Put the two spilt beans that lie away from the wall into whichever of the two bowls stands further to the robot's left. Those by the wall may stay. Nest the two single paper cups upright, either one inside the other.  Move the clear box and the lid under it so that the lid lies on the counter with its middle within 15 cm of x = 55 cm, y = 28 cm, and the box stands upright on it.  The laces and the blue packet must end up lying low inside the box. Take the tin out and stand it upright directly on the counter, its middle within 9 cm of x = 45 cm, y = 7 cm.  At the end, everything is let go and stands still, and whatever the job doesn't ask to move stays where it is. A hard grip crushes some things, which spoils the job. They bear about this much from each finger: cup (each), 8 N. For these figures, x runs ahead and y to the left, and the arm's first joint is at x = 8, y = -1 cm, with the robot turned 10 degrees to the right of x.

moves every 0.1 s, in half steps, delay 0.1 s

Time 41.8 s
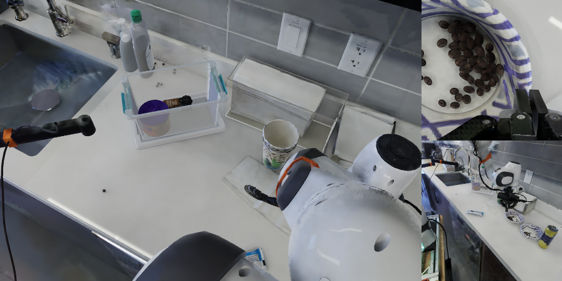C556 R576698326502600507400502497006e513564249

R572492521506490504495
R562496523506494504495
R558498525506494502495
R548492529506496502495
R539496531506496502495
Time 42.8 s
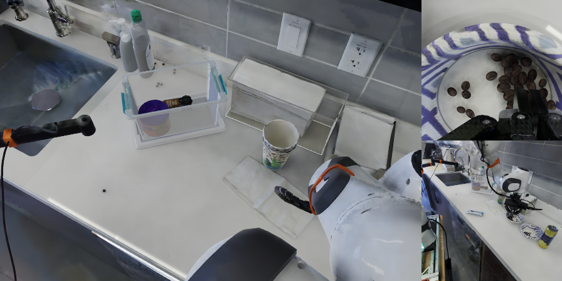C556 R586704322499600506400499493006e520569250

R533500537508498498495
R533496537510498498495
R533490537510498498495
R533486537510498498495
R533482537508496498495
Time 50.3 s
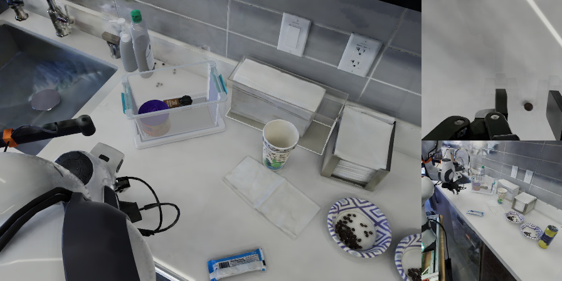C556 R435707351488594532406500465034e466565260

R482512526
R482512526
R482512526
R486510520
R490508516
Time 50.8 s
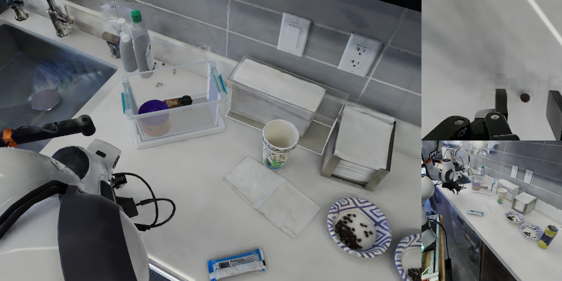C556 R432708354487594533406500465034e464566262

R494508512
R496506510
R496506508
R496506508
R496504508
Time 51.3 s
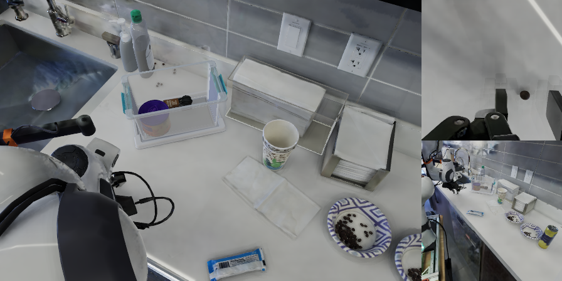C556 R432708355488594533406500465034e464567263

R496504506
R498502504
hold
hold
hold
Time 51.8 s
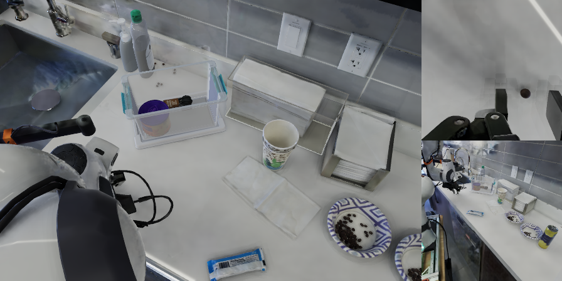C556 R431709356488594532406500465034e463568264

hold
R500504500
R498510502
R498516504
R496518506
R496514508
R496508506
R496504506
R498504502
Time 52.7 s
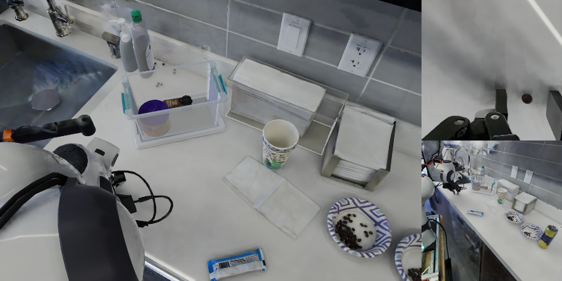C556 R431711356488594532406500465034e463569265

R498504502
R498504500
R498504500
R498504500
R498504500
R498504500
R498504500
R500504498
R500504498
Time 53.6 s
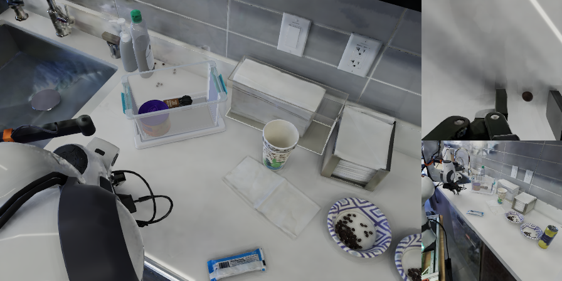C556 R431711357488594533406500465034e463569266

R500504498
R500504498500500500466
R500504498500500500466
R500504498500500500468
R504506498498500498477
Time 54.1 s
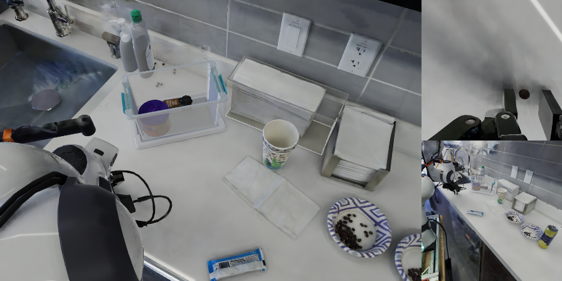C556 R430711357488593533406500465018e463569266

R508506498498500498487
R510506498498500498494
R512494494498500498494
R514482488498500498494
R533474465
R551466445
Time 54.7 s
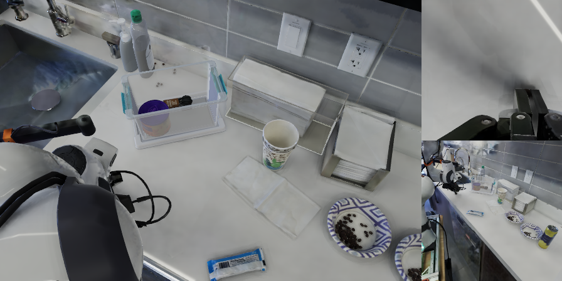C556 R430711357488593533406500465006e463569265

R563460429
R575454421
R581448421
R587444431
R591442442504498500494
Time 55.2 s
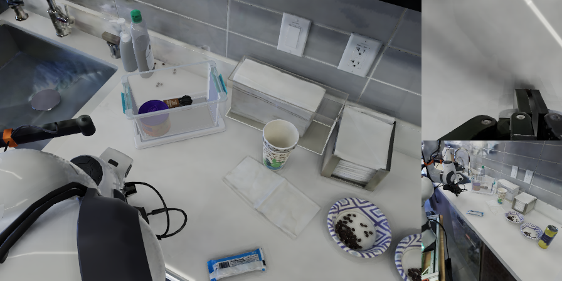C556 R441710348489595531406500467006e469565261

R595442450
R597444460504502498494
R599448466502504498494
R602452470502506498494
R604456470500506496494
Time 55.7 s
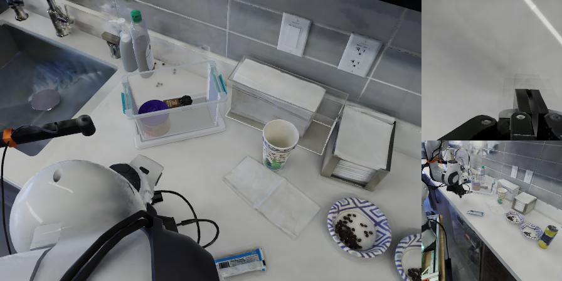C556 R458707341488595530405498470006e480560255

R606458470498506496494
R604460470498506494494
R604462470498504494494
R604464470498504494494
R604464470498504494494
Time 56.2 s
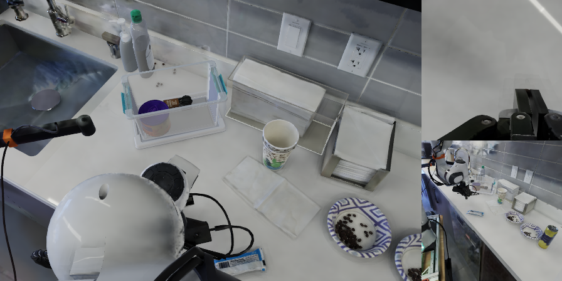C556 R476704339489595529403496476006e486558250

R604466470498504494494
R602466472498504494494
R598464474498504494494
R598464478498504494494
R602464480498504494494
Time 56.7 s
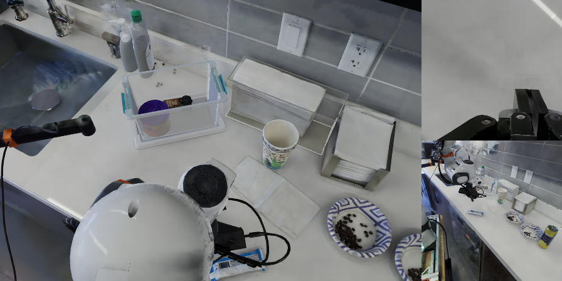C556 R495703335491596527402496482006e489557246

R602464484500504496494
R602464486498504496494
R602466486498506496494
R600466488498506496494
R600468488496506496494
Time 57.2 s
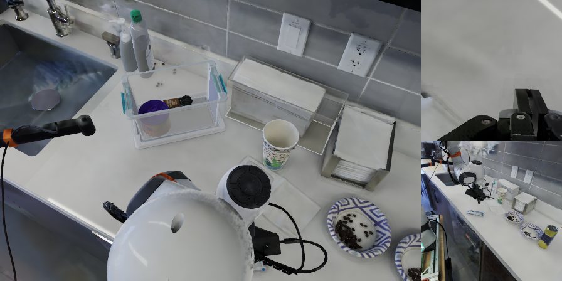C556 R513702332494597525401497488006e492556244

R600468490496508496494
R598470492496510498494
R598472494494512498494
R596476496494514498494
R596480498494514500494
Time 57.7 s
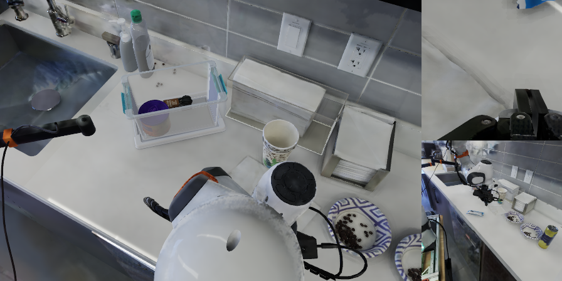C556 R532699330497597522400498495006e496557242

R596482498494514500494
R598482500494514500494
R598482500496514500494
R598480502496514500494
R598480502494514500494
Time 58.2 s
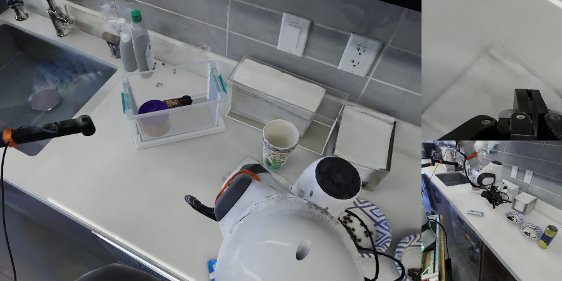C556 R550699328499598518400498505006e502559244

R598480504494514500494
R598480504494514500494
R600480504494514500494
R600480504494514500494
R600480504494518500494
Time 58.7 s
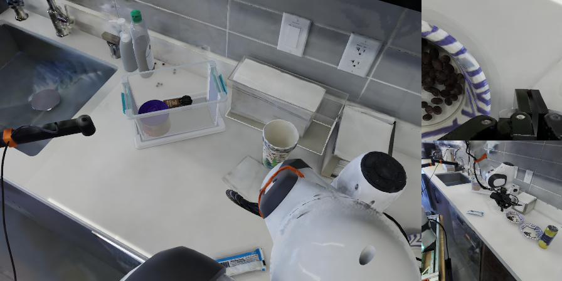C556 R568699326501599514401499514006e510562246

R600480506494520500494
R596480506492520500494
R568480511494514500494
R558488511498508498494
R548492513
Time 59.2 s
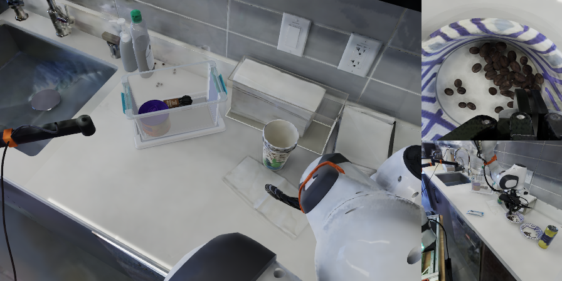C556 R584699324502600509403499526006e517566249

R540494509
R530498510
R520500510
R514500512
R512498512
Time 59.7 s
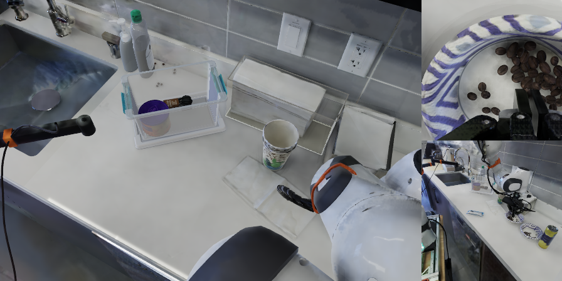C556 R590703324502600508404499527006e521570251

R512496512
R512494512
R512494514
R512492514
R512486514
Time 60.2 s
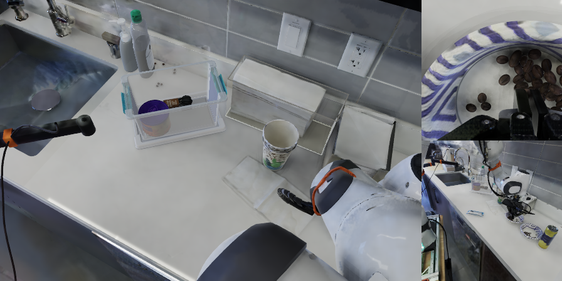C556 R590707324501600508404499527006e523572252

R512480514
R512476512
R510474512
R508476510
R502480504
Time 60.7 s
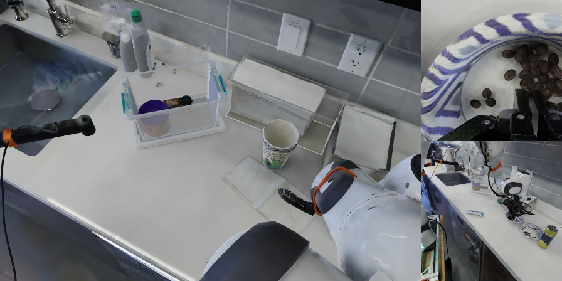C556 R591708325502600509404500527006e523573252

R498486500
R494490498
R492494496
R492498496
R492500494
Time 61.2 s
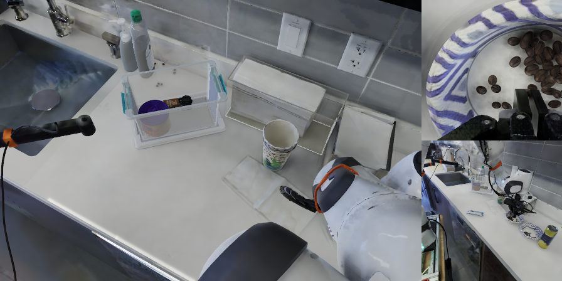C556 R592705327503599510404501527006e523572252

R492502494
R494500494
R496500496
hold
hold
